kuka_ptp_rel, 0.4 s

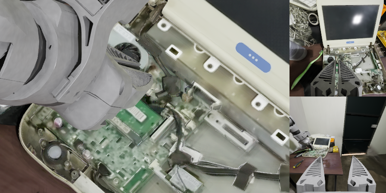R joints -143 4 9 -168 4 -24 7, 361 -263 213, 94 0 -34, 1 -100 3, 119. L joints -39 -25 -171 -63 162 21 -5, 700 66 51, 44 -8 -89, -16 -99 1, 8. Camera 447 -143 804, 30 23 -93, 60 -80 -1

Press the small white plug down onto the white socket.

L: PTP_REL {A1 1.10, A2 0.35, A3 0.19, A4 2.22, A5 0.03, A6 1.08, A7 0.42}
